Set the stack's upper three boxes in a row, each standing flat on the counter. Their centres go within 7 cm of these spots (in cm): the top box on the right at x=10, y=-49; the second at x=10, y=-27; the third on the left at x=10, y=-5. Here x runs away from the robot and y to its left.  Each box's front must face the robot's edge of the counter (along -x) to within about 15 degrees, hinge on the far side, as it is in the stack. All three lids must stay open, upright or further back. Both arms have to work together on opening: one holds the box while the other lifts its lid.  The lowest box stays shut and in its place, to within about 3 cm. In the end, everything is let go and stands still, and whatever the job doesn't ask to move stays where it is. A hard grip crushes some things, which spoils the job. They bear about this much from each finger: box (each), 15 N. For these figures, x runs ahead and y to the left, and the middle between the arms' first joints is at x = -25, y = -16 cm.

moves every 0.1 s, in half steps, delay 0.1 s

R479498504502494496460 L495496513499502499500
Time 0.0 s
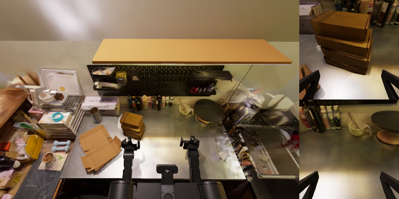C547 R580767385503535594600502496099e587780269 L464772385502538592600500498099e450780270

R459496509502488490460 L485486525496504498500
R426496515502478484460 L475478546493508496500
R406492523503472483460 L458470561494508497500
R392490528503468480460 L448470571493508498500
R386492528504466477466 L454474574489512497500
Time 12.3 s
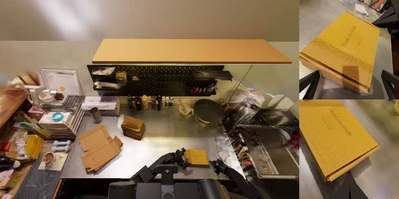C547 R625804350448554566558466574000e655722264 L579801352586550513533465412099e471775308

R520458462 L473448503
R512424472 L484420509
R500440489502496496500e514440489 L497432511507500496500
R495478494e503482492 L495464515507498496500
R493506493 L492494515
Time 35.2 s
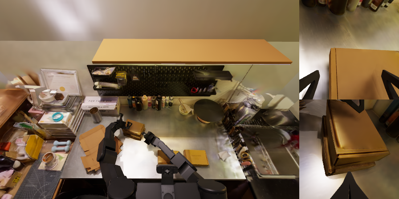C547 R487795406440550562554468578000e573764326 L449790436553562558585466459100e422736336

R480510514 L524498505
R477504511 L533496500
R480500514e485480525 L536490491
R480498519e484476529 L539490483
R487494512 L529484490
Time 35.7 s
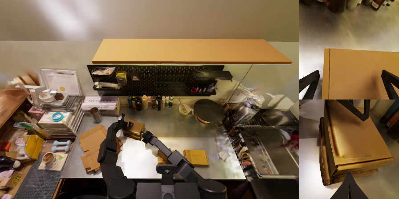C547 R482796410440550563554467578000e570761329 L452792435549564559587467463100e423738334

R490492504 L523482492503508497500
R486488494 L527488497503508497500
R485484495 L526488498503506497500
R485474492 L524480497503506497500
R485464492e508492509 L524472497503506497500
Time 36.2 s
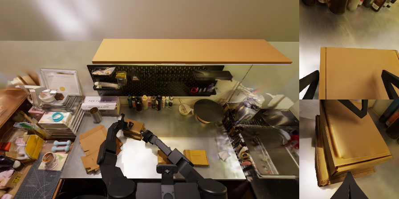C547 R483796411442552563554467577000e570760331 L452790435549564559587467463100e421740332

R483450491501498507500e511492509 L520460492503508497500
R487438493506494503500 L517454489503508497500
R490440501505496506500 L519466491504506496500
R493454504505498509500 L519482494503504497500
R496468504504500507500 L519498491
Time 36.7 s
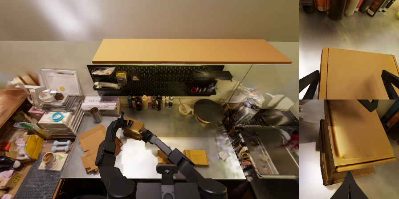C547 R481792409442554561554468578000e570759332 L452782435550563560586467462100e420740331

R497470503504498507500 L519500491501506499500
R494470503504498507500 L519502491501506499500
R496470504504500507500 L519502491501506499500
R494470503504500507500 L519502491501506499500
R494472503504498507500 L519502491501506499500
R509464489501504507500 L529494473
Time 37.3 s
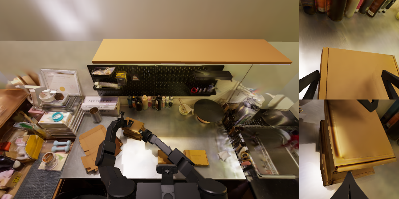C547 R481792409442553562554468578000e572760331 L452782435550562560586467462100e419741329

R528456477500512508500 L540486455501504499500
R537454457501512513500 L556482437503506497500
R544466445500510511500 L570482431503508497500
R541472450501508510500 L570476440506508497500
R541472450501508510500 L567474440507508496500
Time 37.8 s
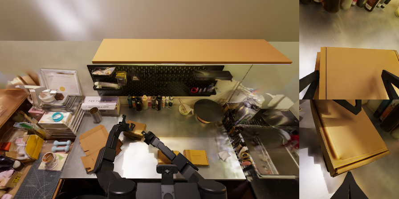C547 R491788401448554566562471573000e578765323 L459783424548564560588466466100e417749319

R539476445500508508500 L564478431506508497500
R538474447503508509500 L562484431504508499500
R534480443503508509500 L558490424504508499500
R529480437501508507500 L552488421504508499500
R525480436501508507500 L546490418504508499500
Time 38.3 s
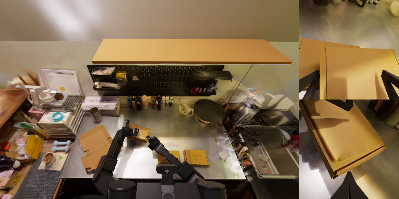C547 R499788390453555569568473568000e585771312 L467782411547563561588467467100e416755309

R518484434500508508500 L541492418504508499500
R513486433501508507500 L535492415504506499500
R511488432501506507500 L532492415504506499500
R506492428498506507500 L530492415503508497500
R504496425500506506500 L530490415504508496500
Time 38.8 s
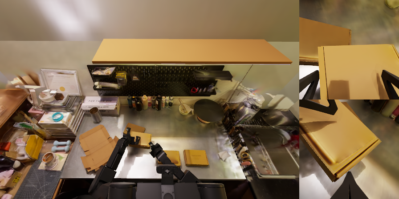C547 R505789375459555573576476560000e588777296 L471784392546564562589467468100e413759292

R498496422498504507500 L524492417504506499500
R498498419497504506500 L525494413503506497500
R501496422498506504500 L527492415503506497500
R500498424498506507500 L524492414503506497500
R499508426496506507500 L525500419503506497500
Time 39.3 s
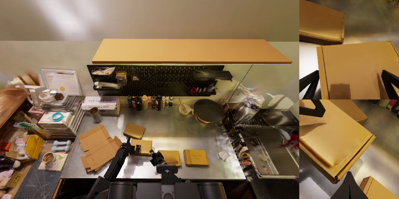C547 R507790361465555575581478554000e587779283 L471786376545563563589467469100e411760279

R499516429497506506500 L524508420503506497500
R498516439497506506500 L523510429503506497500
R494524450497500506500 L520518445501506499500
R491528464 L522522462501506499500
R495544472 L522532474500508497500
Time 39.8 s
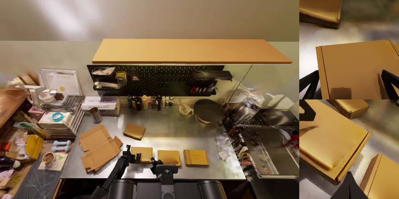C547 R508795349467554577585481549000e587780270 L472792362543562565590469470100e410759266

R498560474 L523550472497508497500
R499558476494496497500 L523550475494506497500
R498546480493498498500 L525538480496506496500
R502528484 L522518488497506494500
R503518486 L519510491497506494500
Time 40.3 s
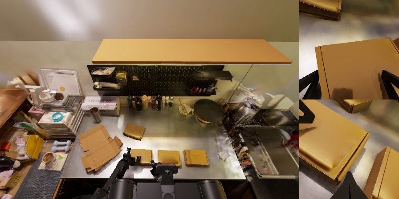C547 R508804348468554577585480549000e588780268 L472800360544563564590469468100e410759264

R515510486 L504500496499504496500
R527508488 L489496500
R529492478 L479480501
R528474468 L469472502
R521440467 L467444503
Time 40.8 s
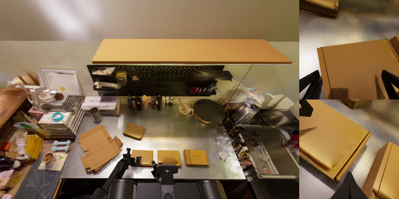C547 R510803345466556576584482551000e590780267 L470800360547562562588465467100e409758264

R521418470 L479416504
R512434481 L493430504506502500500
R507466487504498504500e509496480 L497462503506502500500
R510500488e509496480 L497488500
R516506491 L496490501
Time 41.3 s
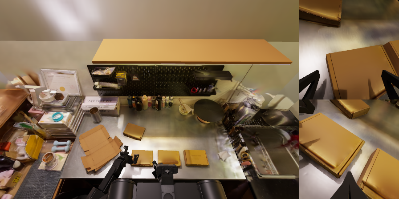C547 R510793341465555576584482552000e591779264 L468790360547562562588466467100e405755264

R517502498 L496490501
R517502498 L497490500
R513502496 L496492501
R510500496 L496494501
R504498499
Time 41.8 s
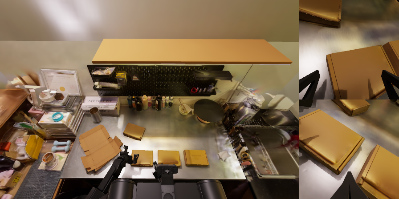C547 R512793341466555576584482551000e592779263 L468789360547562563588466467100e405755264

hold
hold
hold
hold
R510492496 L517486503501508501460
R520482492499498501500 L534472507503514503460
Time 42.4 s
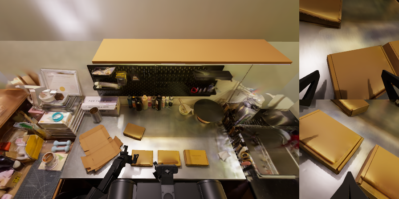C547 R513793341466555576584482551000e595778262 L468789360547563561588466466085e405755266

R540474490498496504500 L569462521510524505460
R551470490497494506500 L595460526511530506460
R567478495498494504500 L617480528510534505460
R572486498498494504500 L635492527510536502466
R579496500500496503500 L638508527507536504485
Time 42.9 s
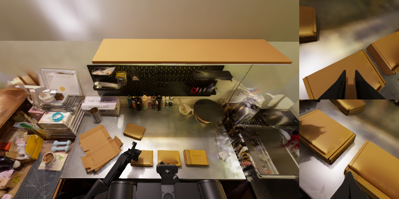C547 R526788338460556572582487556000e609772261 L490782364559562552577475442000e410759280

R579498500500496503500 L629518530505534506500
R578502498497494503500 L628518531505532506500
R576500500497494503500 L628518531507532507500
R578500501499496501500 L629516530505534509500
R576502500497496503500 L628516531505534509500
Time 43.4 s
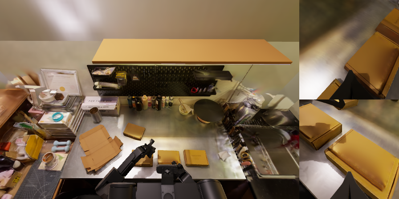C547 R545789338454556569580492560000e630758261 L520784369568563536557485419000e427764303

R576504500497494503500 L628516534505534509500
R579504500499494501500 L628518531505534509500
R582510500497496500500e555426492 L628518531507534510500
R585516500496496498500e550426492 L628518531507532510500
R589528501493498498500 L628522531505532511500
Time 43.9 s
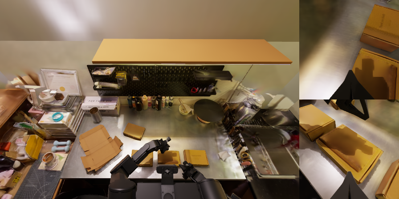C547 R561786337445553565576497565000e645740260 L549786374573566519530494405000e448761325

R592534501494498497500 L628526528505534511500
R581546498494498497500 L611538525505530511500
R571556497492500497500 L594548519504526513500
R552554497492502497500 L566552512504520513500
R542548498494502497500 L551546510502514511500
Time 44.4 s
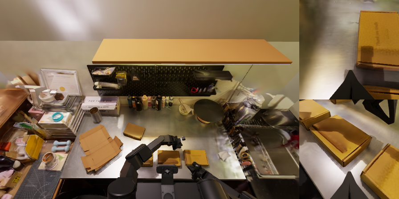C547 R576793336442553561573500569000e652728261 L575793378572569503504501400000e470751341

R528536498 L534530507501508507500
R527532499 L525522506501506507500
R520526498 L517512503501504504500e526474516
R514522498 L515504505e521476516
R511518498 L510500502
